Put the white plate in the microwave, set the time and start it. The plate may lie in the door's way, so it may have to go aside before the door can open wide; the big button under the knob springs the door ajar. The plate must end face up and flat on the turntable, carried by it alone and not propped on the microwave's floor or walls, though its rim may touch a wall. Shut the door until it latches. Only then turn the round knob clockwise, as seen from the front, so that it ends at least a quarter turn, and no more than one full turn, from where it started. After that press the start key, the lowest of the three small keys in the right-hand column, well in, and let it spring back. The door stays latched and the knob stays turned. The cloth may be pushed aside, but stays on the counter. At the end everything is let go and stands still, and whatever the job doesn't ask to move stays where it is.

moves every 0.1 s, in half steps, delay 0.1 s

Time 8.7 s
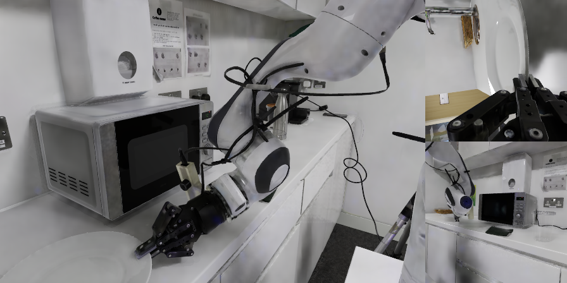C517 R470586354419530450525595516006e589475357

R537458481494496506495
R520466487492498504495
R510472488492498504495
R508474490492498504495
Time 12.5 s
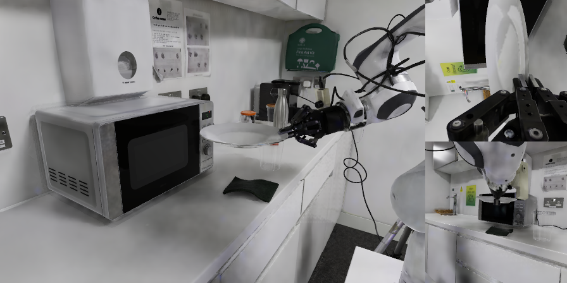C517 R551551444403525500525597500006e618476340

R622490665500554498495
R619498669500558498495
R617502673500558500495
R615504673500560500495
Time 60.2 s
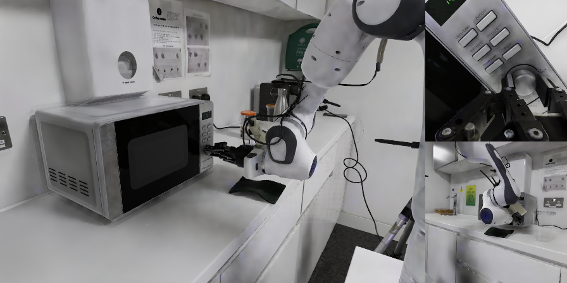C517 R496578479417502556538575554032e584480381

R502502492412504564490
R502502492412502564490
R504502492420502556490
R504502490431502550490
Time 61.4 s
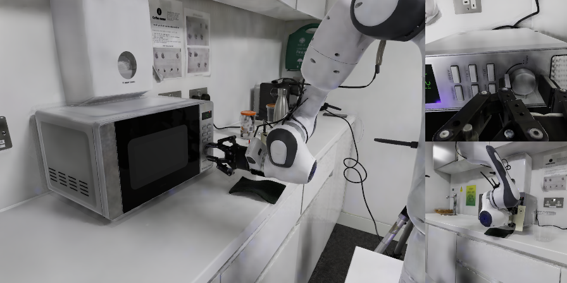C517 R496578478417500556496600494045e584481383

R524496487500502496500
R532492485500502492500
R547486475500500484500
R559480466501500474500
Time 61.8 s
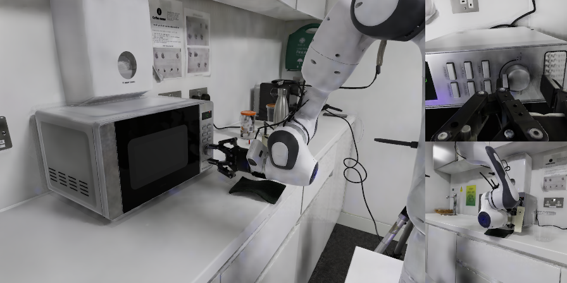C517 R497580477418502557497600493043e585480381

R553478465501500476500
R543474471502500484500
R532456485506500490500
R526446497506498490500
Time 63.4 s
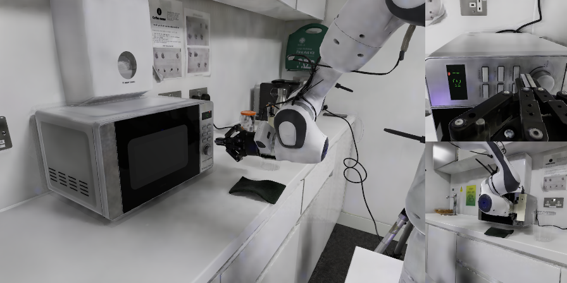C517 R503569478418509557507600495000e593476373

hold
R498504496
R498506496
R498506496
R498506496
R498506496
R498504498
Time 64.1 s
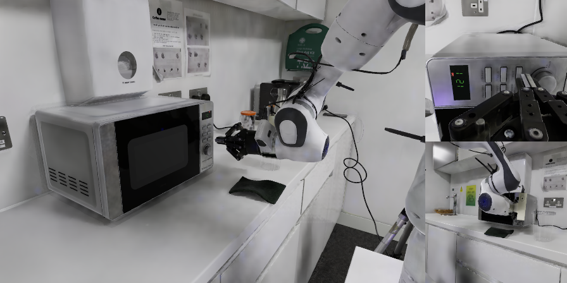C517 R503568478418509557507600495000e593476372

R496502498
hold
hold
hold
hold
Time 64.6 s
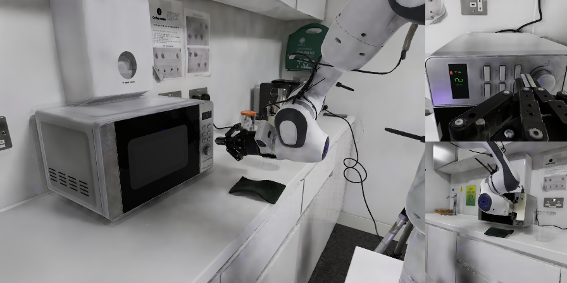C517 R503568478418509557507600495000e593476372

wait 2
R486502514
R469502525
R463502529
R463504533
R467506531
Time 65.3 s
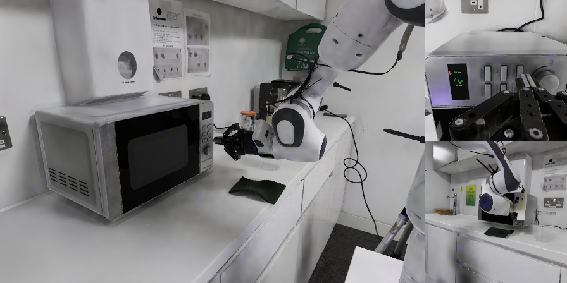C517 R500568479417508556507600496000e592476374

R471506529
R479504523
R483502520
R490500516
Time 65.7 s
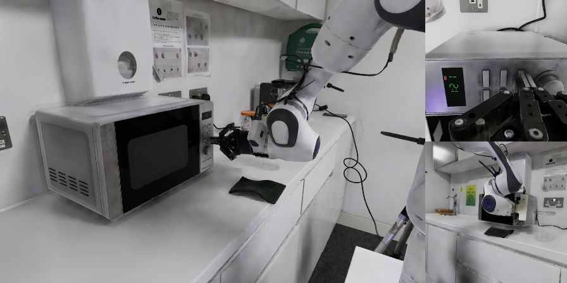C517 R498569481417508555507600496000e590477376

R492500514
R492500514
R492500514
R492500514
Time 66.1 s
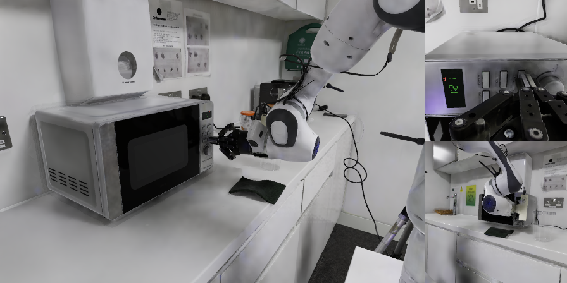C517 R497569481417508556507600495000e589477376

R492500512
R492498510
R490498510
R490498510
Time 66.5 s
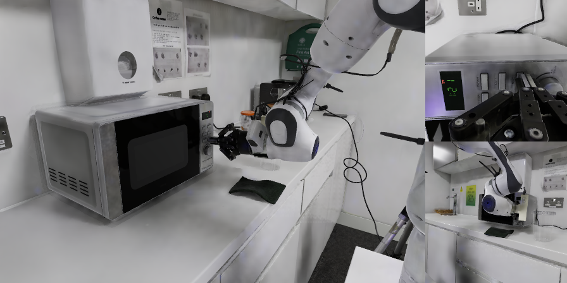C517 R498569481418509557507600494000e589477376

R490496510
R490496510
R490496510
R490496510
R490496510
R510494494
R529490477500500498500
R553476453500496492523
R578460430500492486523
R599436407501486480540
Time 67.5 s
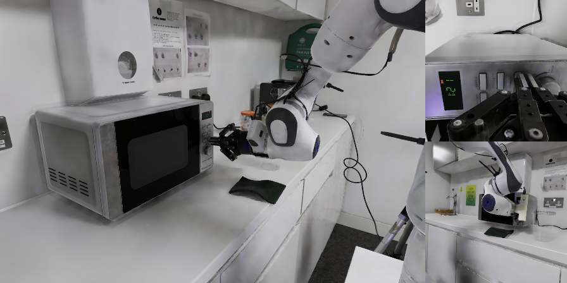C517 R500569480418512556511599494013e592476372

R613414391501482478540
R609412393503482478540
R599420397502484482540
R572450418502490490540
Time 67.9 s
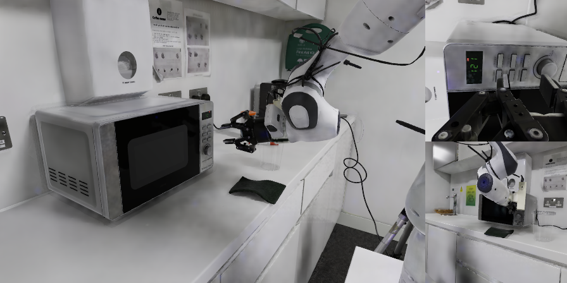C517 R511558470416523549523597495051e603474359

R550478437500494496536
R533500455500494498527
R525512465498494498517
R521514473498496498508
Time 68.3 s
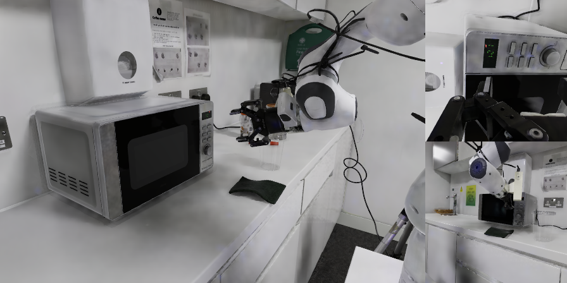C517 R515554465416524548525597496088e610474350

R521510477
R519504480
R514498484
R508492490
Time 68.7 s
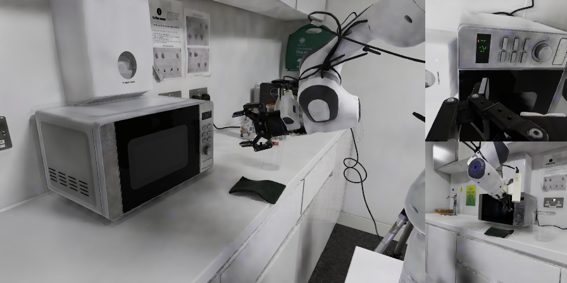C517 R516556463416525547526596495088e611474349

R504492494
R500496498
hold
R496502504
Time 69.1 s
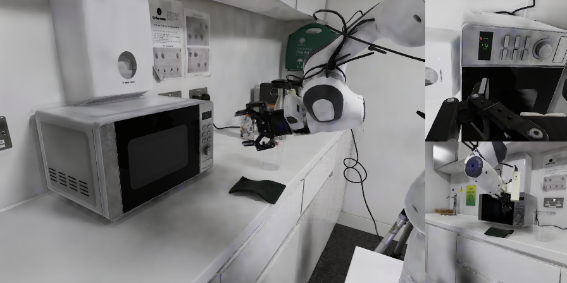C517 R518555462415524547525597496088e612474347

R496504506
R496504506
R498504506
R498504506
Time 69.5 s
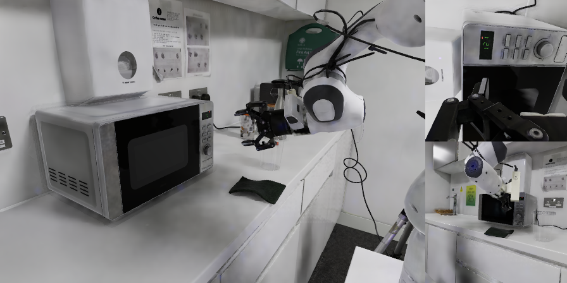C517 R518555462415524547525597496088e612474347

R498504506
R498504506
R496504506
R498502506
R498500506
R498496504
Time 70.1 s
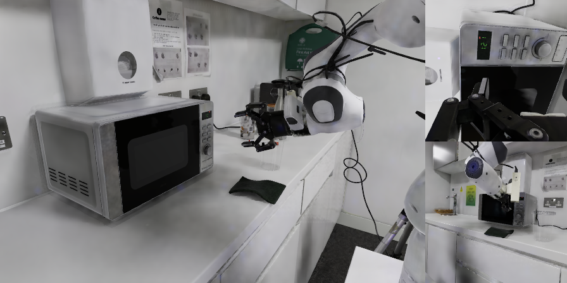C517 R517556462415524547525597496088e612474347

R498496504
hold
hold
hold
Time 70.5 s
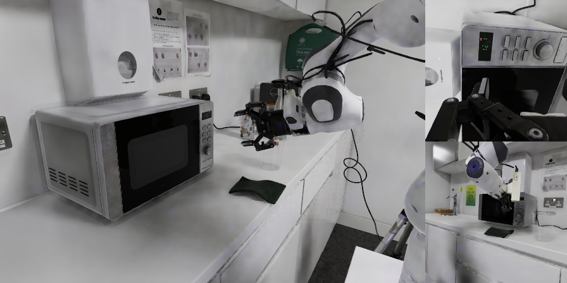C517 R517555462415524547525597496088e612474348

hold
hold
hold
hold
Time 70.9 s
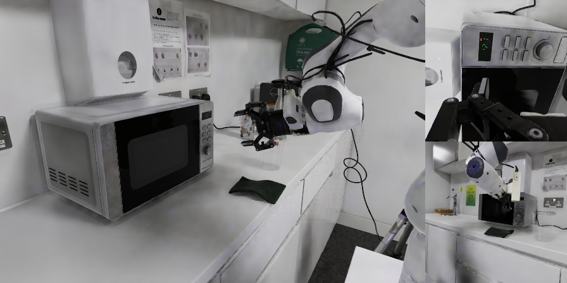C517 R517555462415524547525597496088e612474348

hold
hold
hold
hold
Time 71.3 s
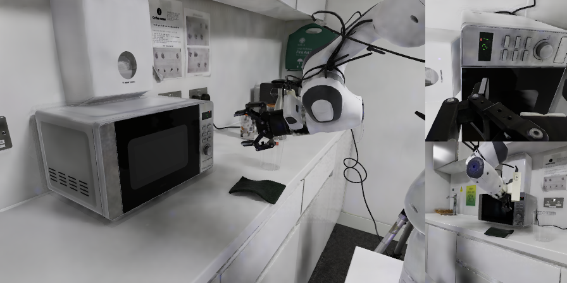C517 R517555462415524547525597496088e612474348

hold
hold
hold
hold
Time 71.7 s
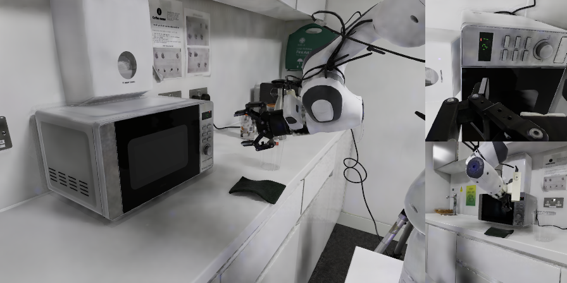C517 R517555462415524547525597496088e612474348

done
